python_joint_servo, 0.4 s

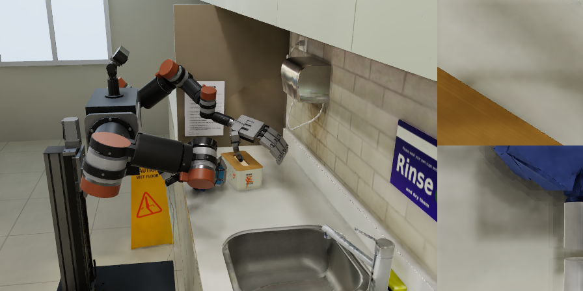R joints -17 94 134 105 140 75 118, 346 -27 17, 6 0 -100, -94 -34 -6, 32, tips -98 -61 139, -111 -129 142, -65 -114 123, -40 -130 120. L joints -40 109 -154 67 -50 -30 106, 578 34 117, 18 35 -92, 97 -21 11, 144, tips -104 37 147, -158 206 126, -126 220 127, -95 235 127. Camera 173 -1768 840, 13 93 -34, 99 -14 0
right.servo_j([-0.297, 1.637, 2.345, 1.833, 2.444, 1.303, 2.056])
right.gripper.move(0.032)
right.move_thumb(-0.098, -0.061, 0.139)
right.move_index(-0.111, -0.129, 0.142)
right.move_middle(-0.065, -0.114, 0.123)
right.move_ring(-0.040, -0.130, 0.120)
left.servo_j([-0.700, 1.899, -2.680, 1.162, -0.867, -0.527, 1.845])
left.gripper.move(0.144)
left.move_thumb(-0.104, 0.037, 0.147)
left.move_index(-0.158, 0.206, 0.126)
left.move_middle(-0.126, 0.220, 0.127)
left.move_ring(-0.095, 0.235, 0.127)

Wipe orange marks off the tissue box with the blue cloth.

right.servo_j([-0.288, 1.636, 2.349, 1.839, 2.451, 1.301, 2.054])
right.gripper.move(0.016)
right.move_thumb(-0.098, -0.062, 0.138)
right.move_middle(-0.058, -0.102, 0.112)
right.move_ring(-0.032, -0.115, 0.106)
left.move_thumb(-0.103, 0.037, 0.147)
left.move_index(-0.158, 0.207, 0.126)
left.move_ring(-0.095, 0.236, 0.126)
